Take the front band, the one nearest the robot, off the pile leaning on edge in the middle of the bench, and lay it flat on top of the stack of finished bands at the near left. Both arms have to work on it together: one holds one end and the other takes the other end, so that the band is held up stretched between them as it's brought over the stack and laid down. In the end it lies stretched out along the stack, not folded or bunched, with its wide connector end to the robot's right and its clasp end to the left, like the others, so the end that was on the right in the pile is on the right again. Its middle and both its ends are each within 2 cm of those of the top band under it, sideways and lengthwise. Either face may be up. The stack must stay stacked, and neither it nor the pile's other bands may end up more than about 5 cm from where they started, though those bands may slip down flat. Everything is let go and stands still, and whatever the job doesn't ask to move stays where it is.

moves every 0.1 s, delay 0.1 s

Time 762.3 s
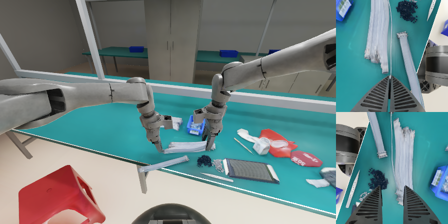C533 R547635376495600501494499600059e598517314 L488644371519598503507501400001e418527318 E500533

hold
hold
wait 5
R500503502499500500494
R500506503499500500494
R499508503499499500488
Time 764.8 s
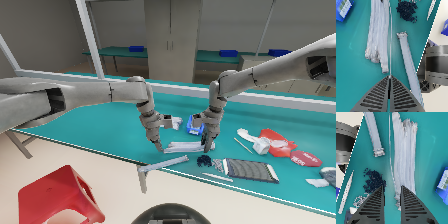C533 R547644377495600498495501600043e595522316 L488644372519598503507501400001e418527318 E500533

R500501503
R499500502
R500500502
hold
hold
hold
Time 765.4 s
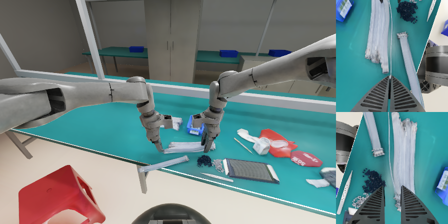C533 R547644378495600499494501600043e594523316 L488644372519598503507501400001e418527318 E500533

hold
R499500500499500500494
R499500500499500500494
R500500501500500500488
R501501500500500500488
R500501500500500500488
R500501499500500500488
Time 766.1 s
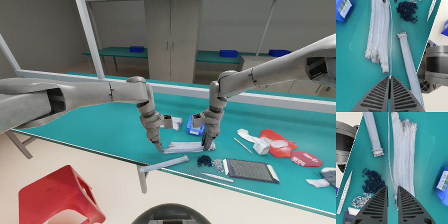C533 R547644378495600499494501600024e594523316 L488644372519598503507501400001e418527318 E500533

R500501499500500500488
R500501499500500500491
R500501500500500500494
R500500500500500500495
hold
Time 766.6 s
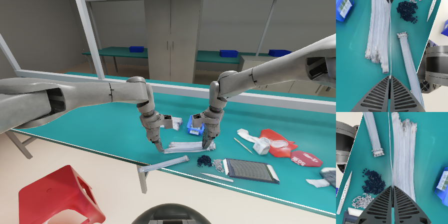C533 R547644378495600499494501600001e594523316 L488644372519598503507501400001e418527318 E500533

hold
hold
R500500500500500500504
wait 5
R497496499501500500500 L497496497501500500500
R493491498502499500500 L494491494503499500500
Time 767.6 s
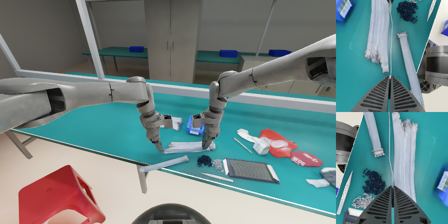C533 R546644377495600499494500600001e595522316 L488643371519598503507502400001e417527318 E500533

R492490498503499500500 L493491496503498500500
R490492497504498501500 L491494494503498500500
R489494495504498501500 L489496492504498501500
R488495494504498501500 L487498490504498501500
R491496496503499501500 L490500491503498500500
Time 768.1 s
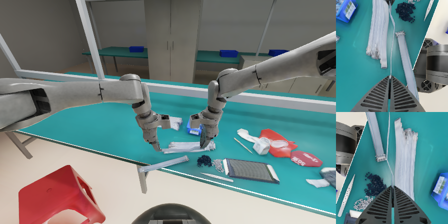C533 R542641376495600506491494599001e597519315 L485639368518598510510508401001e411526314 E500533

R491497496503499501500 L490500491503498500500
R489497496504498501500 L488501490504498501500e486499491
R487497494505498501500 L487501488504497501500e485499490
R491497496503499501500 L489499494503498501500
R492498495502499501500 L490500494503498501500
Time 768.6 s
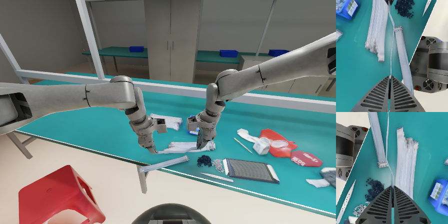C533 R537639374493599513488487598001e599518314 L480638364517597517513515402001e403527309 E500533

R489498496504498501500 L489501491504498501500
R488499494504498501500 L488502488504498501500
R488499493504498501500 L488503488504498501500
R488500493504498501500 L487503488504498501500e488501490
R489500493504498501500 L488504488503498501500e490498492
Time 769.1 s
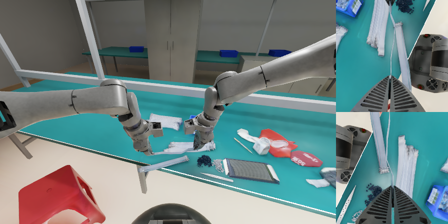C533 R532638372491598520485479597001e600518313 L476638360515596525516523404001e398529305 E500533

R489501494504498501500 L487501492505498502500
R488503492503498501500 L487501492505497502500
R490504491502499501500e502510500 L489504489503498501500
R490504492503499501500e503512499 L488502492504498501500
R490506491504498501500 L488503490504498501500
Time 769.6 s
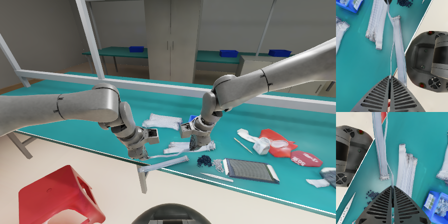C533 R527638370489596527483471594001e601519313 L471638356513594533519530406001e394529300 E500533

R491506491503498501500 L489504490504498501500
R491505493503498501500 L489504491504498501500
R491505493503498501500 L490505491503498502500e496497496
R491506492 L491505491502498502500e497495498
R493505493502499501500 L493500497504499501500
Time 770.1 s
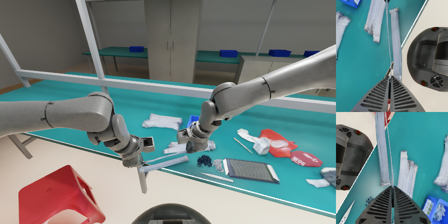C533 R522639368486593533480464591001e601523312 L466640351509592539521536409001e390529297 E500533

R496505495 L496500499
R497506494 L497504495501499499500
R496506496501500500500 L497505495501499500500e499493500
R496506495 L497505494502499500500e500490502
R498507495501499500500 L496498502503499500500
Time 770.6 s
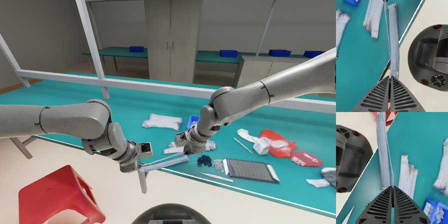C533 R519640366485592536479461590001e601525313 L464642348508591542522539411001e389528296 E500533

R498506496 L497499502
R498506496 L498502498502499500500
R498506496501499500500 L498502498
R497506496 L498504495e501492503
R499507496 L498505498e503489505
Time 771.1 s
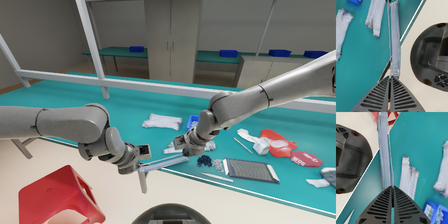C533 R518641365484591538478459588001e601527313 L462643347507589544523542412001e389527295 E500533

R501507499 L499499506
R501507500 L500501506
R502508500 L501503503
R502509501 L502505501501500500500
R502509501 L501506500e505494507
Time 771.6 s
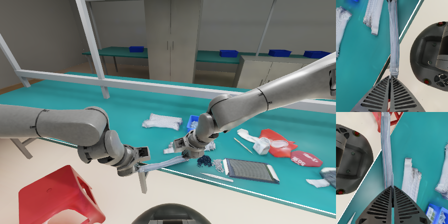C533 R517643364483591538478459588001e600528313 L461644348506589545522543412001e390524296 E500533

R502508500 L501505499e505491507
R503505502 L501496507
R503504502 L502497505
R502504501 L502500501
R502504501
